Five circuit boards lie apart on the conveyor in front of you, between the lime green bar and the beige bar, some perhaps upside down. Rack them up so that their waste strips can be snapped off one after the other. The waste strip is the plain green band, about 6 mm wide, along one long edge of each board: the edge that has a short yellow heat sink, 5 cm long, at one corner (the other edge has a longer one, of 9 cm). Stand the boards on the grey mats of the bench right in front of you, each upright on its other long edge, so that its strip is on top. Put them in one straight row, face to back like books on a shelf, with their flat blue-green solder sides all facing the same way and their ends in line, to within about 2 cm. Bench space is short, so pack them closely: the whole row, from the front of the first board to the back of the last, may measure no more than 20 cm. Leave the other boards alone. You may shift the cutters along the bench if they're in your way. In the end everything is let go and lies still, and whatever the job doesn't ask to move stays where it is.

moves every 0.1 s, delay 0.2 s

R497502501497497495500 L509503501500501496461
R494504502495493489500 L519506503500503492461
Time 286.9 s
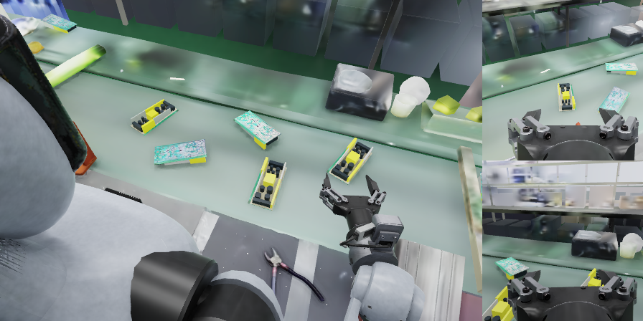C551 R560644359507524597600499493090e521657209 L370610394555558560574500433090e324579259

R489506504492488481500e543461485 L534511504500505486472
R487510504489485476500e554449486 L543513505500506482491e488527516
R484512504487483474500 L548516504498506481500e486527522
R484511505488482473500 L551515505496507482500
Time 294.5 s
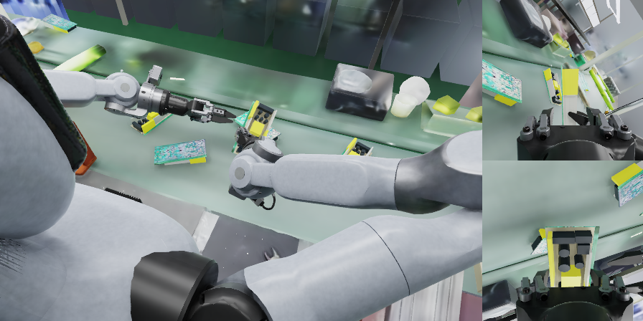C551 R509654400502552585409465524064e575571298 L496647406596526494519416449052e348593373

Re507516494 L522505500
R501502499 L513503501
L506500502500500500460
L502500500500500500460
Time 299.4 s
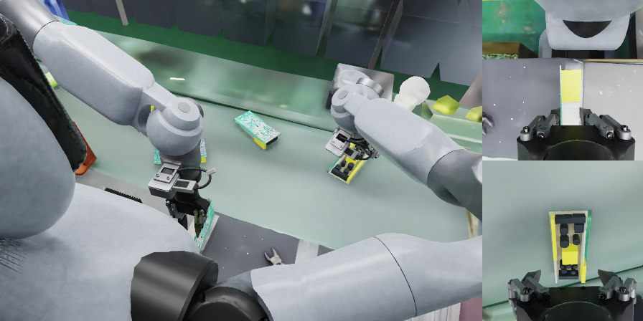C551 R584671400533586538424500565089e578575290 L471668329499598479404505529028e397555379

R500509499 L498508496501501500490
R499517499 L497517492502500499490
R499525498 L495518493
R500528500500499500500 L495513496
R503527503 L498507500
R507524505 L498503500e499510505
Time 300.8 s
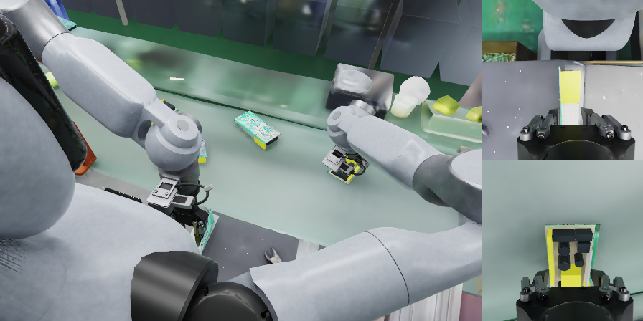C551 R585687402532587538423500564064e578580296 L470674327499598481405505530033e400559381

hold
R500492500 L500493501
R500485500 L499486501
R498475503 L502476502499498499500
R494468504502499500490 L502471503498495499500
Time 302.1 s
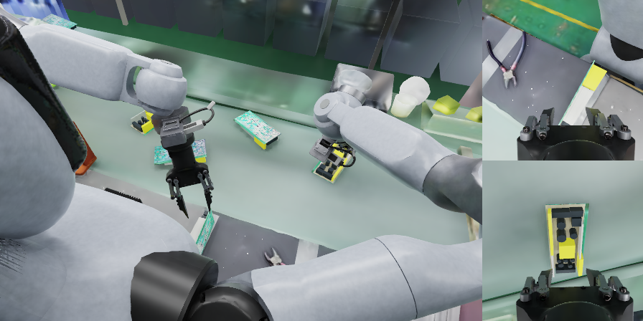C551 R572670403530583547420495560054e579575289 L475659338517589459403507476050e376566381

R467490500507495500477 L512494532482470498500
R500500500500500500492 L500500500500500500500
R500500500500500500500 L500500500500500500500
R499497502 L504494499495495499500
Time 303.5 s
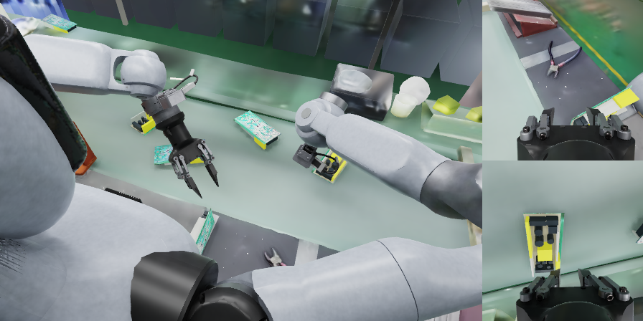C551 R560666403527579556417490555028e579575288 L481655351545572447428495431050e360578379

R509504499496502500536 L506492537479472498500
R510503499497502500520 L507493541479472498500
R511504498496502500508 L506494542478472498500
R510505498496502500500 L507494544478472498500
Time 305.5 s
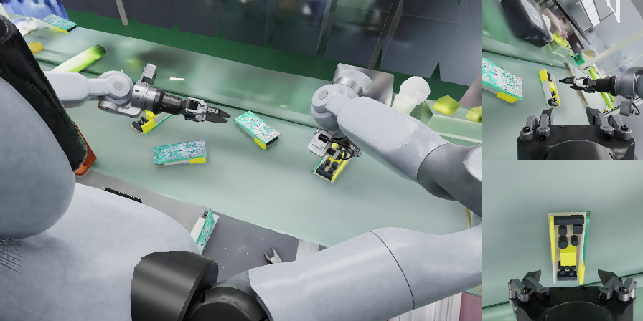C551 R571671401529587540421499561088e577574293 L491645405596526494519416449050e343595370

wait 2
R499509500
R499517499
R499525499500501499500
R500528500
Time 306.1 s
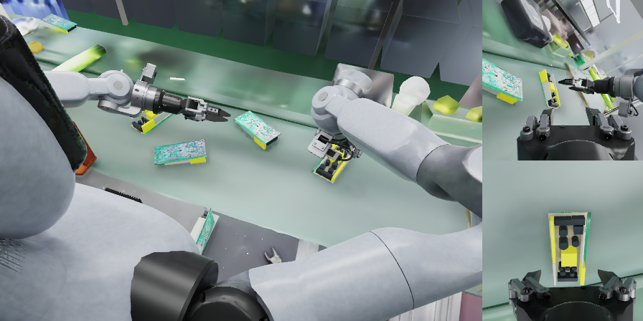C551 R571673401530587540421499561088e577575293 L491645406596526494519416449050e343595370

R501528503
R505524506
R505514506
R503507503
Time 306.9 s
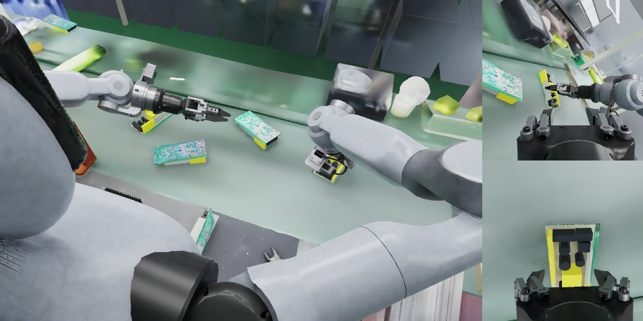C551 R573687402531587539421500562078e577580299 L491645406596526494519416449050e344594370

R499500500500500500460
R499500500500500500460
R499493500
R499486501
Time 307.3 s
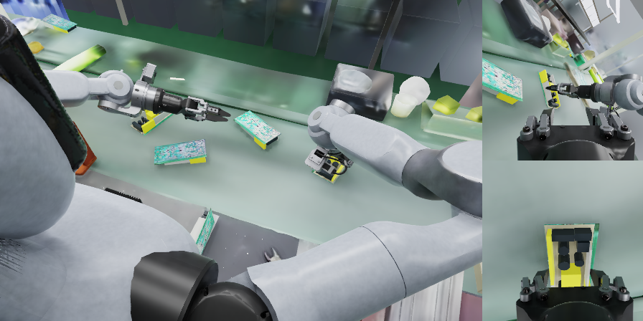C551 R573687403531587539421500562064e576579299 L491645406596526494519416449050e344594370

R495473503502499500490
R491465504503498500490 L501499500
R473462506507496500490 L502499500
R459462506511494500490 L503499500501500501500
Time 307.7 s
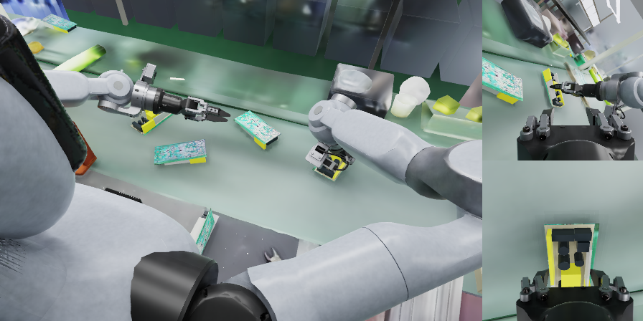C551 R573683402531587538421501562064e577578297 L491645406596526494519416449050e344594370

R444467504513491501490 L503500500
R438471503514491501490 L504499498
R433477501515490502490 L504500498e504495503
R432479499516489503490 L504500498e504495503
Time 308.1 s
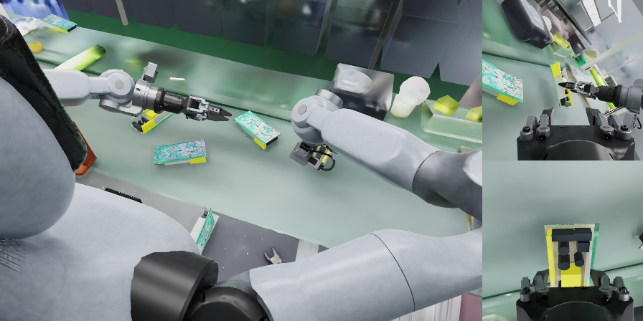C551 R559669403528581551417493556064e578574292 L492645406596527494520417449050e344593371

R432482496516489504490e499498502 L503501498
R431484494515489505490e497498509 L502502499
R436486492514490505490 L502503499499500500500
R441487492513491505490 L501504499
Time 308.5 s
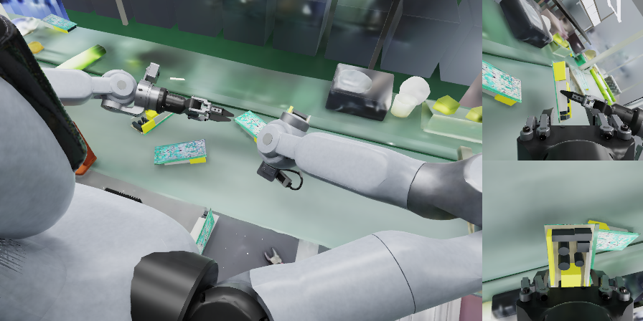C551 R533660404517567572412478541064e578575291 L493645406596527494520417449050e346592372

R458492492508493504490 L501504499499500499500
R473495495504495503490 L500503499
R489496499503498501490 L500503499
R494497500e502507500 L500502500
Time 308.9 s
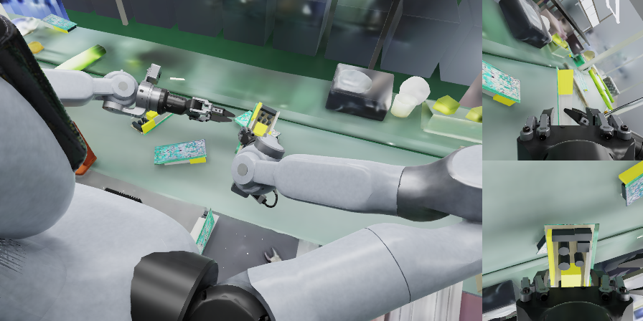C551 R511655401504554584409466526064e577576296 L494646406596526494519416449050e346592372

R498498500e502506498 L500502500
R498497501 L499502500
R498496501
R498496501
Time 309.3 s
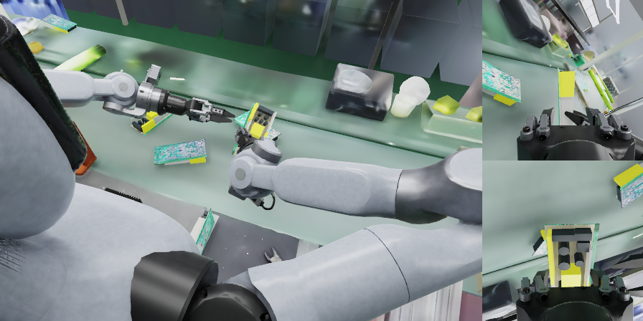C551 R509655400503553585409466524064e577578296 L494646406596526494519416449050e346593372

R498496501
R499497501
hold
hold
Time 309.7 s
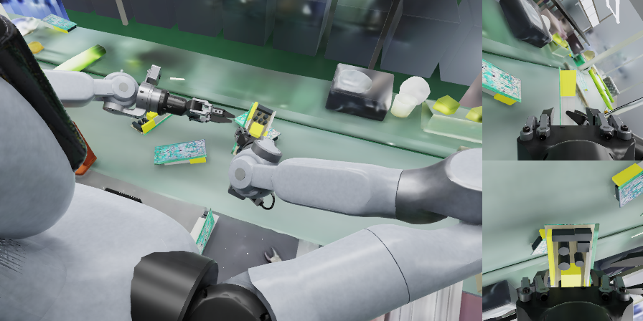C551 R508655401502553585409466524064e577578296 L494646406596526494519416449050e347593372

hold
L508503499
L516505499
L525506499
L528506501
Re503511497 L521504500
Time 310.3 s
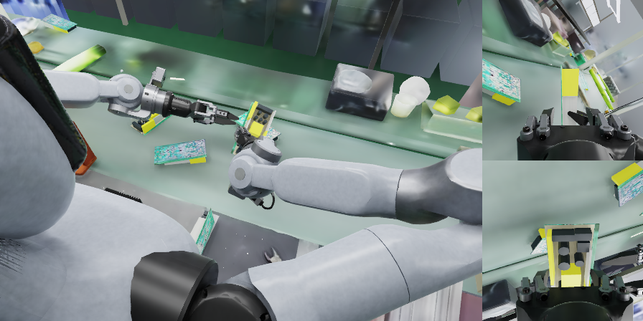C551 R508654401502552585409465524064e577578296 L498648405596526494519416450050e349593374

Re504513496 L512502500
R500503499 L506500502500500499460
L503498501500500499460
L501498501500500499462
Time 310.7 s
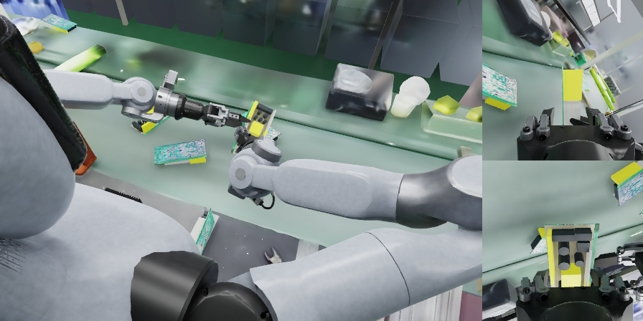C551 R508654401502552585409465524064e578580295 L505650405596526493519416450044e355595378

L501499502500500500473
L501499502501500500473
L501499502501499500473
R500500500500500500526 L500499502
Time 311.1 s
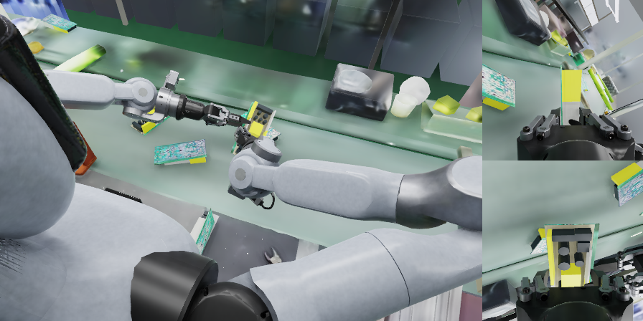C551 R508654401502552585409465524064e578580295 L505650405597525493518415450028e356595378

R500500499500500500526
R499497494500500500522
R499494488499500500507 L501498499
R498485484500498500500 L496500496502503500490
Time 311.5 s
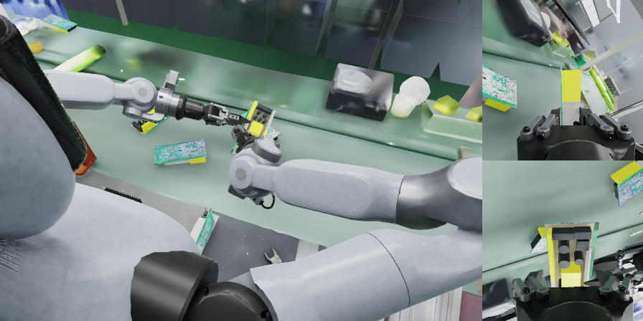C551 R508654401502552585409465524086e578581294 L505650406596526494519416449028e356595378

R497479482502497500500e508502472 L492501492503505501490
R491473494505490498500e508502469 L476506483508511503490
R485470506507484497500 L463509471513518505490
R483473516508480496500 L458507462515523505490
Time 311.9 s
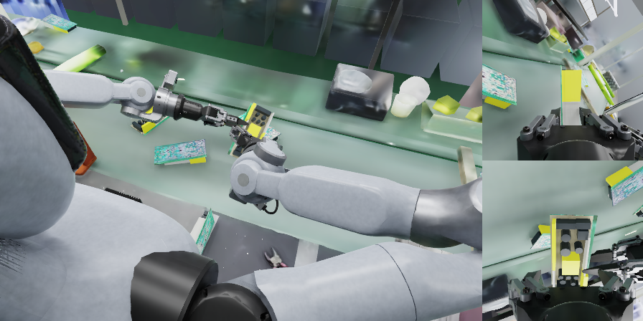C551 R507647395498551586408466518089e580580287 L502651403596527489516419444028e354594377

R479480522507477494500 L459500455517527504490
R480493521505477492500 L462496455517528503490
R479499520504476491500 L466493457518528502490
R479509516501476490500 L469494460519528502490
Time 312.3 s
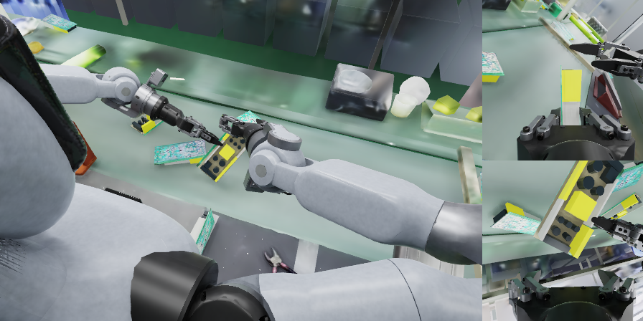C551 R498638400476543587405471488089e582580279 L487653388587537467501433426028e348590373

R481512516501477489500 L472493462519527501490
R481516513500478489500 L474495465519527500490
R482518511499479488500 L475497467519528500490
R483519508499479488500 L477500470519529501490
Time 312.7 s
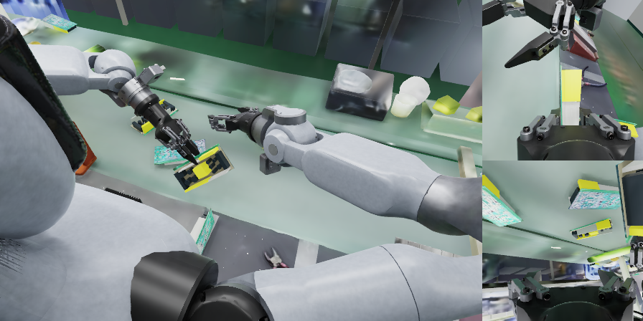C551 R486639405450545574414485452089e580577285 L473652372567553448469456416028e347583371

R483519508499479488500 L478500471518529502490
R485520507498480488500e479483537 L479502472518529502490
R485520507498480488500 L481504473518530501490
R486520506498481488500 L483505473517530501490
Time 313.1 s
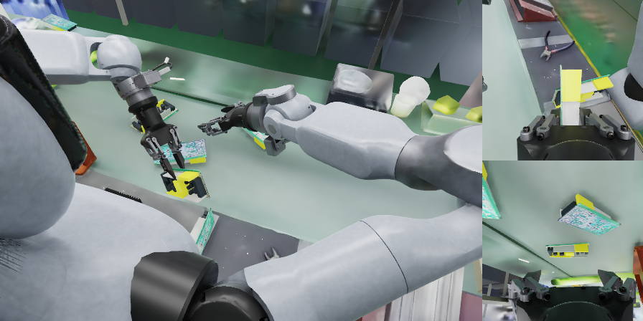C551 R476647407437555554433497426089e575572299 L463652360542569442436478427028e350576372

R486520505497481488500 L485507474517530502490
R485521504497481487500 L489510473517531501490
R485522505497481487500 L493513472516531500490
R483523504497479486500 L499517470515531498490e535477507
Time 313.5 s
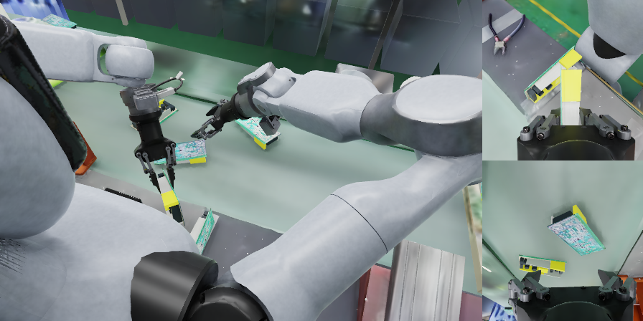C551 R467656407434570529463504407089e562566317 L455656349513586451408493462028e358567374

R482524504497478485500 L504520467514532496490e540479507
R482522504497479485500 L505521467513530495490
R483522504497480485500 L509521467511528494490
R489515505498487489500 L507515474506519495490
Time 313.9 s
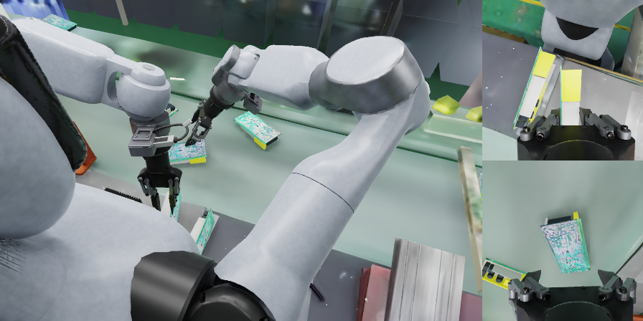C551 R459664407443582508492504400089e547564331 L455662340500595468400500499028e371560377

R495509505499493493500 L503509481502511497490
R502505504500498497500e498510505 L501504492501505499490
R501503502e505510502 L500501495
L500501498
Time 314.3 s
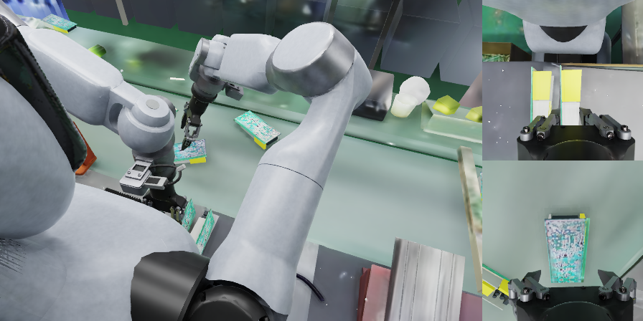C551 R454670407457590494514500401089e530564342 L458668331499598479404505528028e382558379

hold
hold
hold
hold
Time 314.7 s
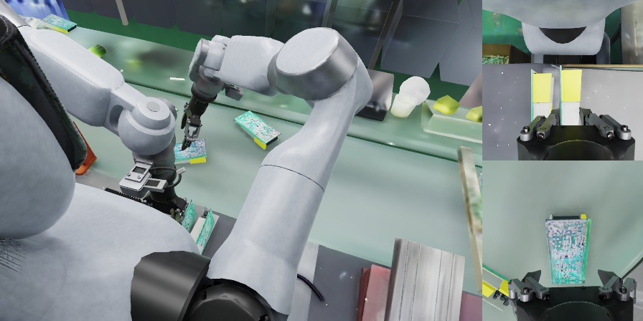C551 R454671408457590494514500401089e531567342 L459669330499598479405505529028e384558380

R502509500 L505506499
R503517500 L511512499
R502525500 L510512501
R501529501e505526506 L505509501
R497528499e504528507 L502505501
R490523498 L501502501
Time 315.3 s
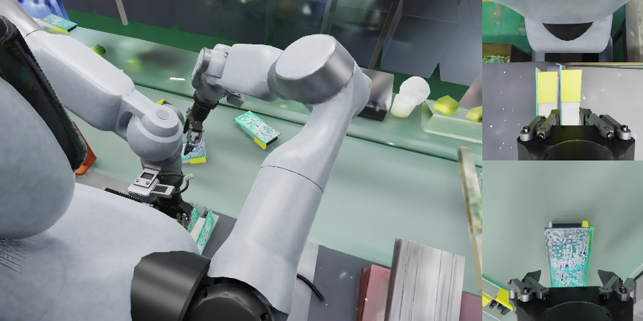C551 R455678408458590494514500401089e531570343 L462672330499598479405505530028e388559381

R491513500 L501500502
R495507500 L501500502
R498502502500500500460e504511501 L500500501500499500514
R499501501500500500460e504510500 L500500501500499500505
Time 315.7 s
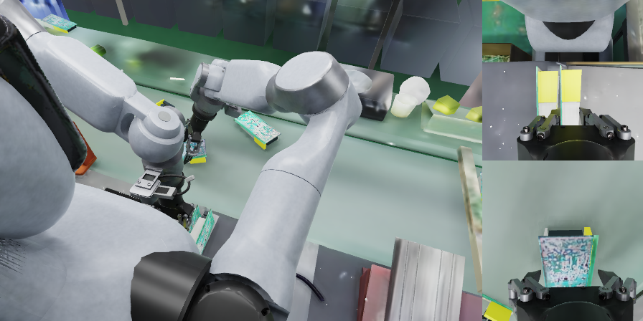C551 R453686407457590493514499401089e532578345 L462673329499598479405505530028e389560381

R497499500500500501460
R498499500500500501460
R498499500500500501460
R498499500500500500460
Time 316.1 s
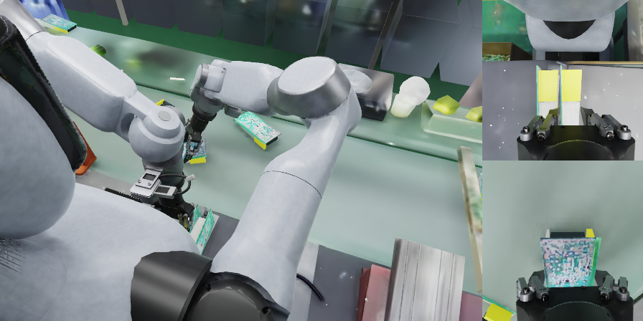C551 R453687407458590493514500401074e533580345 L462673330499598479405505529034e389560381

R498499500
R498492500 L500493500
R499485500 L499486501
R503473500500503502490 L501476505500500498500
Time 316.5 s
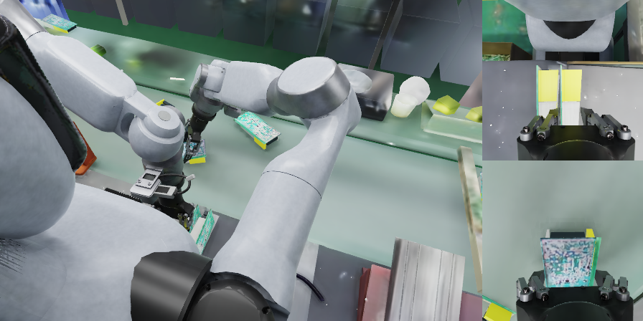C551 R453687407458590493514499401074e533580345 L462673330499598479404505529033e388559381

R507467498499506503490e520491487 L502471507500500497500
R519466493496515506490e538494477 L507473518500498493518
R524469487494523509490 L511478527499496490517
R533476484492528511490 L512482534499494488512
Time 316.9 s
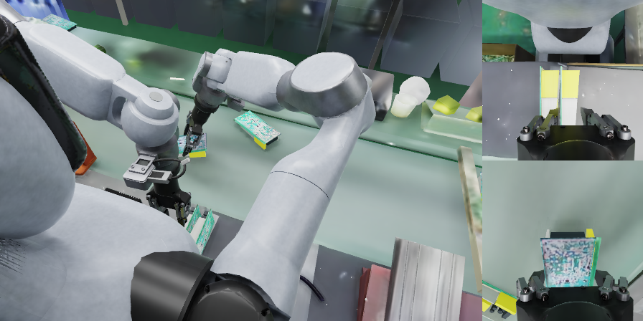C551 R455676407454589495506498400074e540577340 L462664332502598478404508527036e381557379

R531480480491529513490 L513483536498494488500
R531487478490529513490 L511484536498494488500e461522493
R530490477489528513490e539502450 L511485536498493487500e463524492
R529491477488529513490e533498449 L511485534498494486500
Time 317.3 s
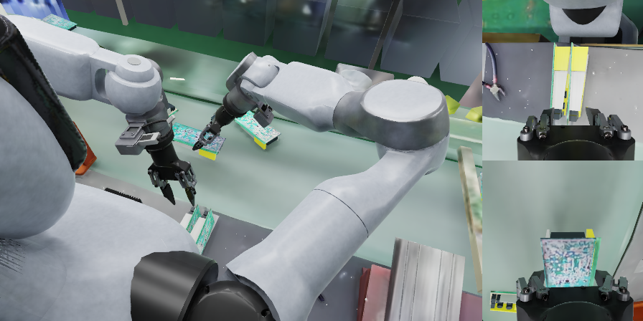C551 R468667402440580508466484408074e561578323 L467656346520595477405525520050e365561375

R533493478488529512490 L511484535498494486500
R531494475488528512490 L511484536498494486500
R529494475487528512490e521500445 L512485537498494486500
R524490474487528513490e515495447 L514486538498493486500
